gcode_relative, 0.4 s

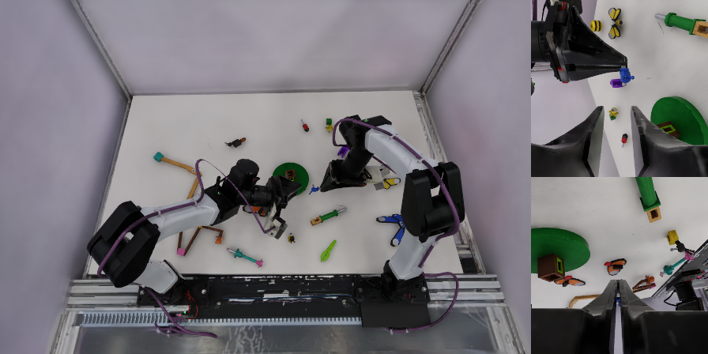R 275 -138 110, -21 27 -94, -98 -3 21, 4. L 247 -44 155, 4 -93 -38, -28 35 -89, 25. Camera -150 17 968, 48 2 -88, -1 -100 -3

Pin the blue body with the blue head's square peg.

T1 G91 G1 X-6.8 Y3.9 Z5.2 A1.4 B1.1 C0.6 S0.0
T2 G91 G1 X0.7 Y-7.3 Z-4.4 A-0.2 B0.0 C0.0 S25.4
